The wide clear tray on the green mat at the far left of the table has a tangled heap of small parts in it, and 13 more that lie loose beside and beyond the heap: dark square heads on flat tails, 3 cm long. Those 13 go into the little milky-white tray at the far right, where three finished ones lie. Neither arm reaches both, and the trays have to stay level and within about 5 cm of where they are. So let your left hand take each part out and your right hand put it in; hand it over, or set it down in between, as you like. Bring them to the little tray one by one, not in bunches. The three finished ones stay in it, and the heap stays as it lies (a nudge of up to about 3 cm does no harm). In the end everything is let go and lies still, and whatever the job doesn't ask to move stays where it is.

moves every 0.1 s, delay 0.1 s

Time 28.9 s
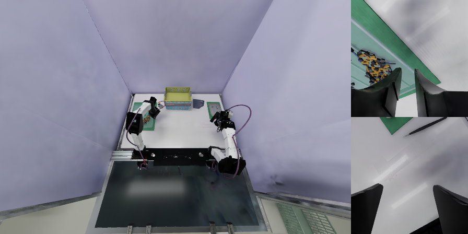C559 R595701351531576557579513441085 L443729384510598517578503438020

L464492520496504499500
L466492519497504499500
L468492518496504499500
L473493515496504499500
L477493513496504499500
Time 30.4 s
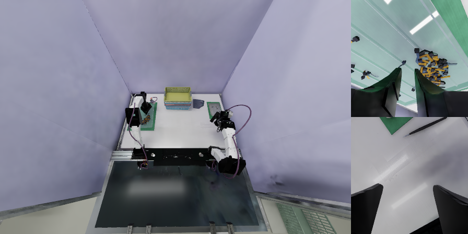C559 R595701351531576557579513441085 L420732400507599510577502436020

L496498501
L497497502
L498496502
L498495502
L498495502
L498496502
L499495502
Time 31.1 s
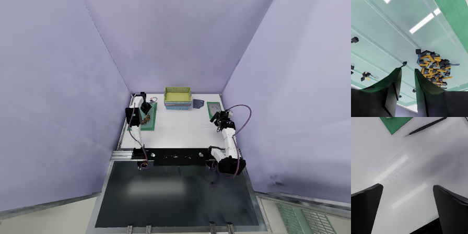C559 R595701351531576557579513441085 L419733400507599510577501436020

L500496501
L501496500
L502498498
L501499498
hold
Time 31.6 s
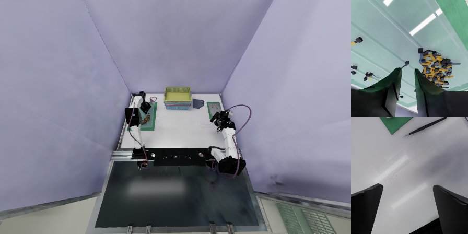C559 R595701351531576557579513441085 L419732401509599511576500435020

hold
hold
hold
hold
L499499499501507500500
L498498499502515499500
